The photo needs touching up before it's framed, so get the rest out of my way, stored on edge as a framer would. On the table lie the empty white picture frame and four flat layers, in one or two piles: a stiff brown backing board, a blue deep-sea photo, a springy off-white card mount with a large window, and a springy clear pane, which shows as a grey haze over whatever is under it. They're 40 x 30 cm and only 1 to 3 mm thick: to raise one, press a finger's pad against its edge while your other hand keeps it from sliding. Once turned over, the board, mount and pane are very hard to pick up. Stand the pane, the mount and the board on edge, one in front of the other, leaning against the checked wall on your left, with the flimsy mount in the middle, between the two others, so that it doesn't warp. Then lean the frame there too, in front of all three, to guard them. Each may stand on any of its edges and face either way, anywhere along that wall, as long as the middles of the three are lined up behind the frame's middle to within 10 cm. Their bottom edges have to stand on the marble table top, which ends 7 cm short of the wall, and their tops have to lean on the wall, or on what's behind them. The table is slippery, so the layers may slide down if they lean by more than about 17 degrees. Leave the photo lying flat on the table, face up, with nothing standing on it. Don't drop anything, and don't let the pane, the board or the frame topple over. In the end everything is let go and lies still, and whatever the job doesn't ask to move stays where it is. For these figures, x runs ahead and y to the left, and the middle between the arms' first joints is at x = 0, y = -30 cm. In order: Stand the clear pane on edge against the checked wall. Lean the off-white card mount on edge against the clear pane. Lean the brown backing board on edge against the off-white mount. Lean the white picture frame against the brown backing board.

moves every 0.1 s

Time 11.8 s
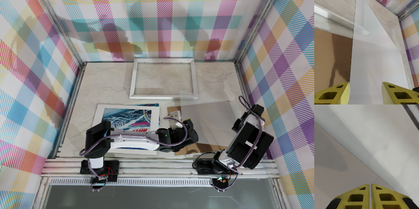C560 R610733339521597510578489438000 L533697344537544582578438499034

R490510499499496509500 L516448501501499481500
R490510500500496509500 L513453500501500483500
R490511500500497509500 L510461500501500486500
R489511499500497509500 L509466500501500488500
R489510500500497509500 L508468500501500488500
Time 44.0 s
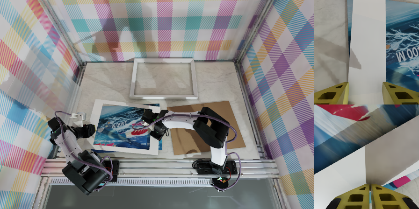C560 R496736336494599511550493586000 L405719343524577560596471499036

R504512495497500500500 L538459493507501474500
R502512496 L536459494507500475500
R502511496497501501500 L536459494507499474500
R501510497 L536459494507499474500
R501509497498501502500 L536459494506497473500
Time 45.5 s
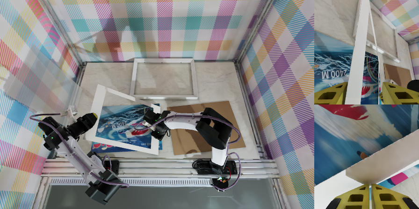C560 R497735336491599513550493586000 L423681344541542581568427504036

R501505500498501503500 L510476502504498493500
R500505500498501503500 L509479501504500495500
R499504500498500503500 L509479501504502497500
R499504500499500503500 L509480500505502499500
R498504500499500503500 L509481500506503500500
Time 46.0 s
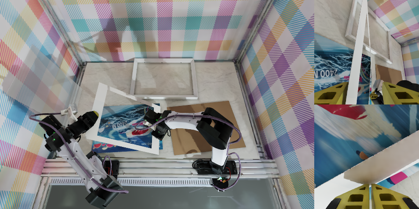C560 R497735337491599513551493586000 L426677344543539581564423504036

R498504500499500503500 L509483499506503502500
R498504500499500503500 L510484499506504502500
R498503500499500503500 L510484498506505502500
R498503500499500503500 L508487498505504502500
R497504500499500503500 L506488499505503502500
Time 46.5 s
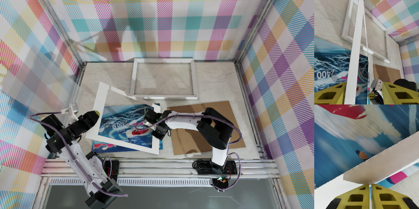C560 R497735337491599513551493586000 L428675343545538581564423501036

R497503500499500503500 L506489499505503502500
R497503500499500503500 L505489499504503502500
R497503500499500503500 L505490499504502502500
R497504500499500503500 L505490499504502502500
R497503500499500503500 L504490499504502501500
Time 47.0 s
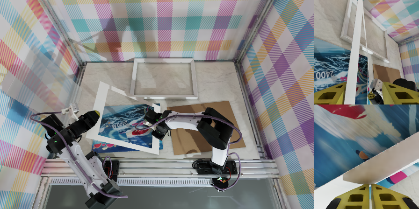C560 R497735337491599513551493586000 L428674343545537581564424500036

R497504500499500503500 L504491499504502501500
R497503500499500503500 L504491499504502501500
R497503500499500503500 L503491499504502501500
R497503500499500503500 L503490499504502501500
R498503500499500503500 L502489499504502501500
R499502500499500503500 L501489499504502501500
R500502500499500503500 L501488499504503501500
R501501500499500503500 L500488500504503502500
R501500500499500503500 L499488500504502502500
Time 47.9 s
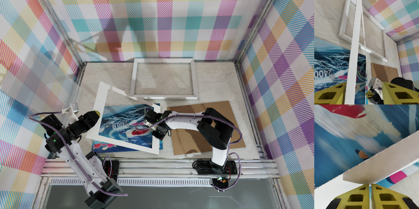C560 R498735337490599513550493586000 L429674343546537580563422499036

R501500500498500503500 L498488500504501503500
R499498500499500503500 L497488501504501504500
R497497501499501504500 L497488502504501504500
R497497501499501504500 L496489502504500505500
R497497501499501504500 L496490502505500505500
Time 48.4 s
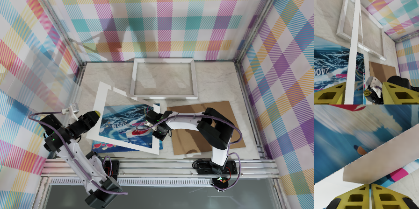C560 R498736336490599512550494586000 L430673342548536580562422499036

R497496501499500503500 L495491503505500505500
R497496501 L496494502503500504500
R499496501 L497496502502500503500
R500496503 L498498502
R501496503 L498500501
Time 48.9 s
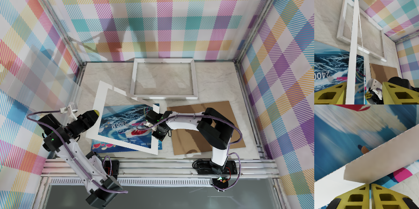C560 R497736336488599510550497587000 L429671342547536581564423496036

R501497503 L498500501
R500497503 L498500501
R500497502
R500497502
R500497502
R500497502
R500498501
R500498501
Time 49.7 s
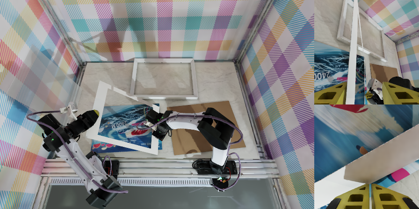C560 R497735336488599511550497587000 L429671343547535581564424496036

hold
hold
hold
R501499500
R501499500 L500501500500500500465
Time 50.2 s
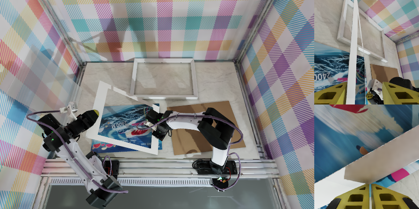C560 R497735336488599511550497587000 L429671343547535581565424496025

R502500500 L500501500500500500465
R504500499 L500501500500500500486
R505500499
R508499498
R510499498
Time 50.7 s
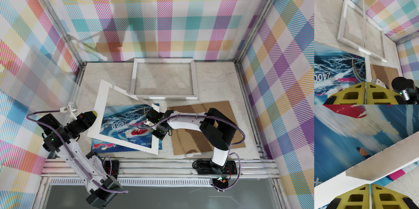C560 R497733337486598512550497586000 L428671343547535581565424495001

R513495497 L501500500
R516493496 L501499500
R519488495498500497500 L501496501
R520484495498500497500 L501494501
R520482495498500497500 L502490502
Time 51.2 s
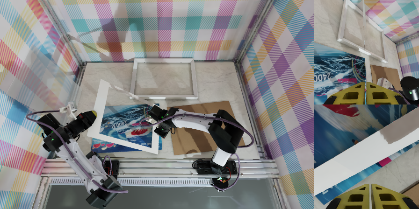C560 R501726337484598514551496586000 L428670343546535581565424496001

R518481495498499497500 L502487503499500501500
R514485495498499497500 L501482505499500503500
R510488496498499497500 L499479506499499503500
R506493498 L495476509499498504500
R503497499 L493474510499498505500
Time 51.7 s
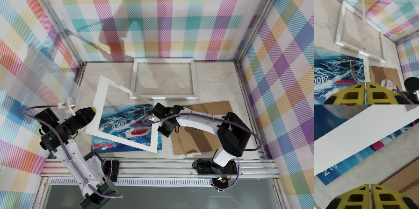C560 R505721336486598513550496586000 L429663345546536581568427494001

R502499499 L491471512499498506500
L489470513499498508500
L487469515499497510500
L485468516499497511500
L482468516499497513500
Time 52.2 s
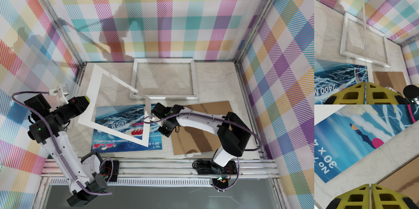C560 R505721336487598512550496586000 L425652350542540582575434493001

L479469517498496514500
L478474516497497515500
L478478515496498516500
L475482515496498517500
L475484515496498518500
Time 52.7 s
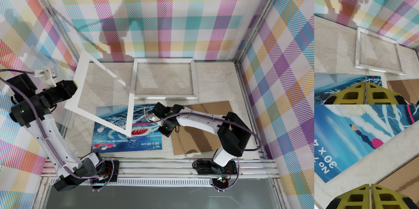C560 R505720336487598512550496586000 L415638359531545584586449495001

L472490516496499518500
L470493516496499519500
L466496517497499519500
L462500518497499518500
L468503513497498514500
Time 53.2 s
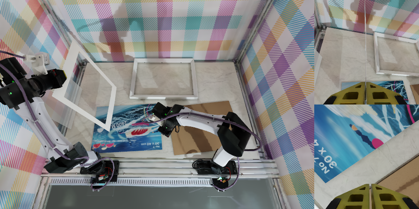C560 R505720336487598512550496586000 L403634368521551583595468496001

L467505512497498513500
L465504512498499513500
L467502511499499512500
L463505512498499511500
L461506513499500511500
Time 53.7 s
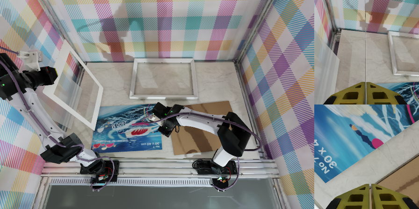C560 R505720336487598512550496586000 L388637374513555582598480498001

L465503511500500511500
L464505511500500510500
L466503511501501509500
L469500510502500509500
L472500509502501507500
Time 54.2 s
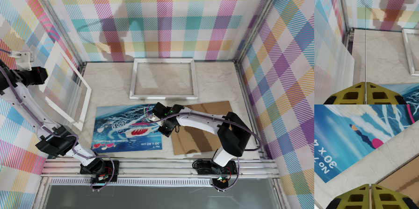C560 R505720336487598512550496586000 L375641377507558581599488500001

L477499508502502506500
L479498507503502505500
L486499506502502503500
L489499505502502503500
L489497505502502503500
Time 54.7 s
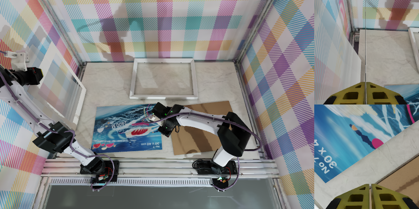C560 R505720336487598512550496586000 L369642378505558581600491500001

L489498505502501502500
L490498505502501502500
L491499505
L490499505
L492498505
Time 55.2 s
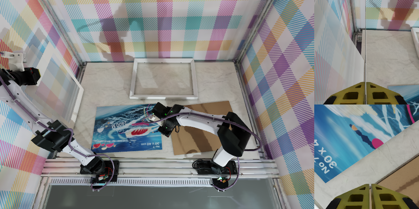C560 R505720336487598512550496586000 L365643378505558581600492500001

L493498505
L494498504
L495498504
L496498504
L497498504
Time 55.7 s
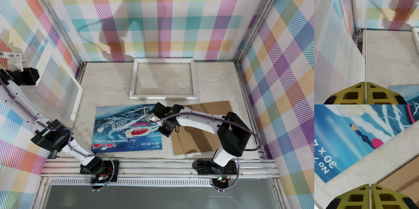C560 R505720336487598512550496586000 L364643378505558581600492500001

L497498504
L497498504
L497498504
L498498503
L499498501
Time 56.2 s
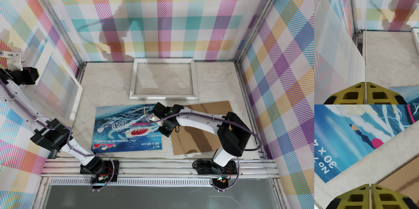C560 R505720336487598512550496586000 L364643379505557582600493499001

hold
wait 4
L501501500
L500502500
L501504499
L501507499
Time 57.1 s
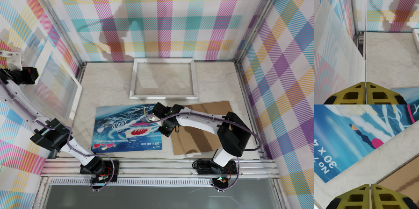C560 R505720336487598512550496586000 L363643380505557582600493498001

L502508498499500499522
L503504497499500500522
L503503495499499500517
L503501495499499501500
L500501495498499504500
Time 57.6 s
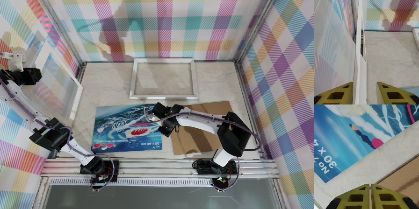C560 R505720336487598512550496586000 L362645381506557582600492498023

L497501494498499507500
L493501494497499511500
L489502494497498514500
L486502494496498516500
L485502494496497517500
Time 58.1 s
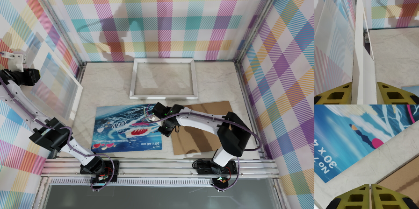C560 R505720336487598512550496586000 L359646381500558581600504497023

L484502493496497517500
L484502493496497517500
L486498493497497517500
L487495493498497516500
L490488492499497514500
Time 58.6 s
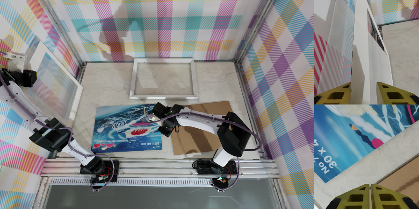C560 R505720336487598512550496586000 L353647381490559580598521497023

L493483492501497513500
R503500501500502501500 L496477490502496512500
R505500501500504501500 L498471490504496511500
R514500502500509502500 L500467488505496511500
R523501502499513503500 L501465487505496511500
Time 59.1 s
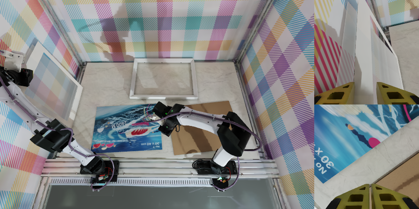C560 R507721337488599512553496585000 L351642380485556582596529498023

R532501502499519504500 L507467485505497510505
R535498504500522506500 L513469485504498509505
R534496505501524508500 L526474484504500508508
R534497506502526509500 L536478484503502506506
R531498505501525509500 L545488484502503504506
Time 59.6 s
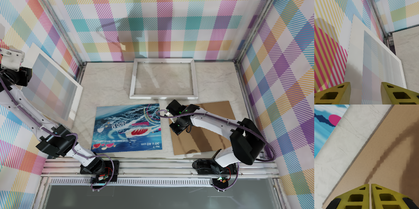C560 R521721339489598514572498569000 L356634375481550584593536500033

R528499505501523508500 L549497487501504502500
R521499504501519508500 L542505491499503500500
R519500502501517508500 L537510493
R519500501501516508500 L535516493499498498500
R519500502501517508500 L537520492499497496500
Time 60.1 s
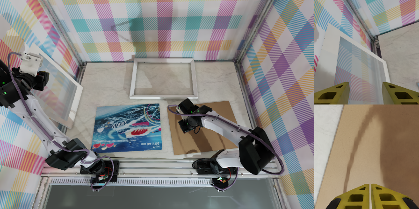C560 R533721341488598519588502547000 L377636372489550586593536491035

R519500502501517507500 L536518491500495496500
R518500502501516507500 L533517491500494496500
R518501502501515507500 L532520491500493496500
R511501500501511507500 L519515493500492497500
R511501500501511507500 L519517493500491496500
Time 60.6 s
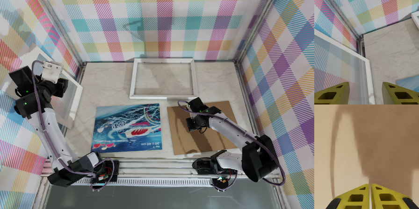C560 R541721343489597521595504530000 L392644369493552585594532488035

R512501500501512507500 L520518494501490496500
R516501502501514507500 L528524493500491495500
R511501501502511506500 L518515493501491497500
R511501501502511506500 L515513493502490497500
R512501500502512507500 L517516494501489496500
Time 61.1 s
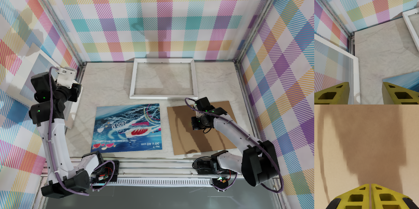C560 R547721344489597523599508515000 L405652367495554584596527489035

R517501502502514507500 L525523493500490495500
R511501501502511506500 L516516493501490496500
R510502501501510506500 L512515493502488497500
R511502501501511506500 L514516493503487496500
R516502502502514507500 L523521493502489496500
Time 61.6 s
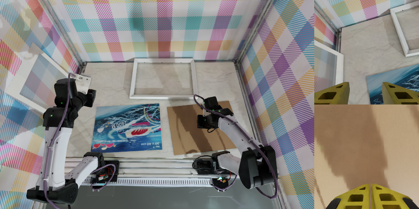C560 R555721345490596524599511499000 L420661365498557582597522487035

R511502501502511506500 L513515494502488496500
R510501501502510506500 L510514495503486496500
R511501502502511506500 L512516495503486496500
R515501503503513506500 L522521493503488495500
R510502502503510506500 L511515495503488496500
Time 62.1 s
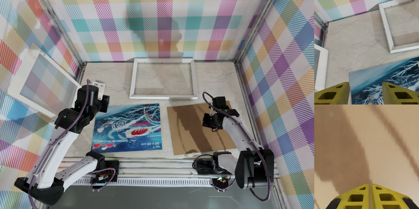C560 R562721346491596526598514483000 L433669362501559581598516487035

R510502502503510506500 L510514496504486496500
R511501503503511506500 L512516497504486496500
R515501505503513506500 L523523496503488496500
R509501504503510505500 L513518498503488497500
R510502504503510505500 L513518499503487497500
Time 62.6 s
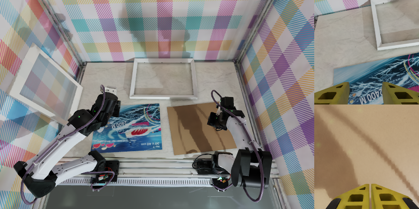C560 R568721347492596527594517470000 L444676360500560580599511491035

R511502505503511506500 L516519498503488496500
R516502506503514506500 L523521495504489496500
R510503505502511505500 L514517497504490497500
R509502506503510505500 L514517498504489497500
R512501507503511506500 L516517498505489496500
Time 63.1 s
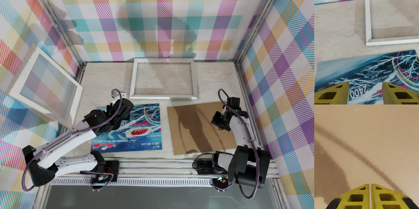C560 R574721348493596528589519458000 L453683358501561579600506495035

R517501508503514506500 L524521496504490497500
R512500508504511505500 L516518497504491498500
R511497510505510504500 L515517498505491498500
R513496512505511504500 L517517498506491497500
R517496513505514505500 L524522496505492497500
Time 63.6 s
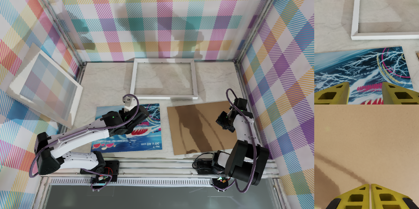C560 R581723348494596528580522445000 L466691356502562578600500498035

R513495513505511504500 L516518497505492499500
R513494514506511504500 L515516498505492498500
R515494514506511504500 L518516498506492497500
R519495514505514504500 L525519497505492497500
R515495513505511503500 L518513498506493498500
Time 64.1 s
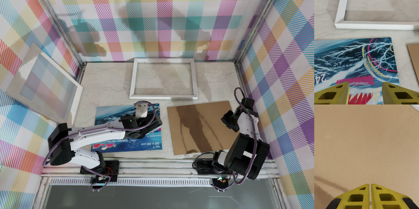C560 R588723350495596528569524431000 L479703353502565576600496501035

R514494513506511503500 L520509499507493496500
R516494513506512503500 L524506500508493495500
R520495513506514504500 L531511499507494495500
R516495513505511503500 L522508500507494497500
R516494513505511503500 L521508500507494497500
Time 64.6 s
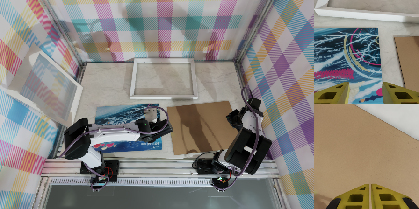C560 R595723351497596529557526422000 L490711352503566575599490504035

R517494514505512503500 L524508499507494496500
R521495514505514503500 L531513498507494496500
R516495512505512503500 L521510498506495498500
R516495512505512503500 L520510499506495497500
R518495512505513503500 L522511499507494497500
